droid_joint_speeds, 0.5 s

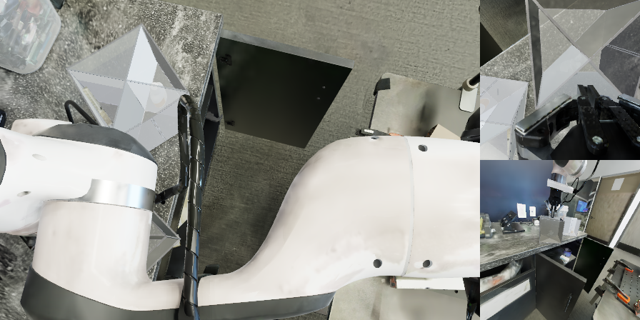R joints 20 54 -9 -48 7 107 42, 781 218 547, 9 3 -100, 47 88 7, 10. Camera 533 205 1208, 6 -20 -98, -96 -30 0

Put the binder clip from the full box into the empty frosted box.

[0.00, 0.03, 0.00, -0.03, 0.00, 0.04, 0.01, 1.00]
